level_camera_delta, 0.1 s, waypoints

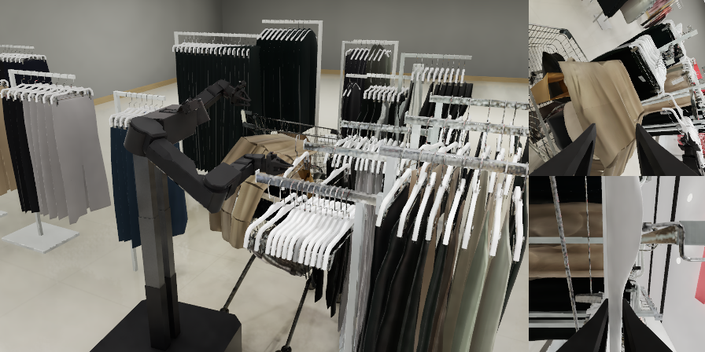R 101 587 1701, 96 0 -27, 0 -100 0, 13. L -86 482 2474, 85 42 -31, 12 -74 -66, 39. Camera 1793, 0 34 94, 100 0 0

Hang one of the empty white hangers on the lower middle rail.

R520500489501500500487 L500501501499500500501
